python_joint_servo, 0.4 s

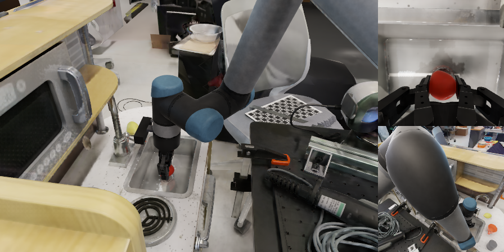R joints -214 -30 102 -164 -88 -38, 579 -222 -34, 5 0 -100, 7 -100 0, 36. Camera 394 322 558, 17 -78 -60, -98 -21 0
arm.servo_j([-3.740, -0.527, 1.774, -2.856, -1.536, -0.669])
arm.gripper.move(0.036)

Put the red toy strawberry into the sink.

arm.servo_j([-3.740, -0.516, 1.768, -2.862, -1.536, -0.669])
arm.gripper.move(0.000)
